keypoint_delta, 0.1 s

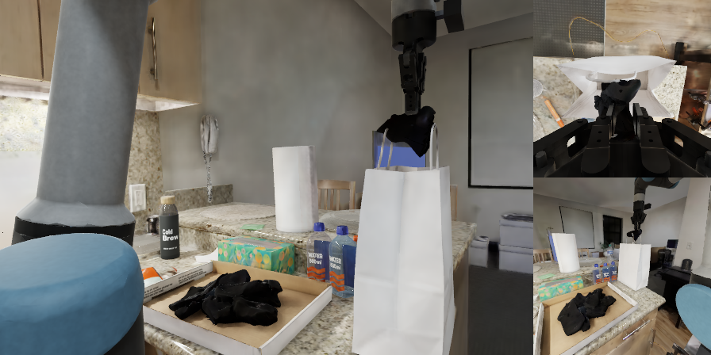R 275 -89 612, -1 100 0, -56 0 -83, 20. Camera 366, 0 6 100, 100 3 0

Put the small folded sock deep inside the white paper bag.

R502516499490500483512500516
